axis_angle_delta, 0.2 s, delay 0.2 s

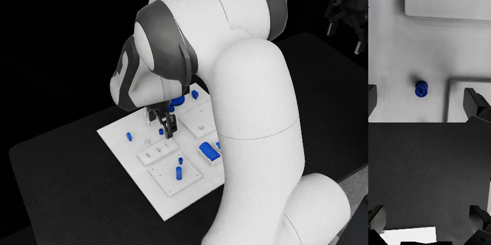R 331 -256 307, 0 1 -100, -100 0 0, 85. L 544 184 34, 0 0 -100, -100 -9 0, 85. Camera -178 507 884, 60 -34 -73, -51 -86 -2

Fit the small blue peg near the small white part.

left position: 0.0 -0.1 0.0; rotation: -0.57 -0.82 -0.05 0.3; gripper: 8.1
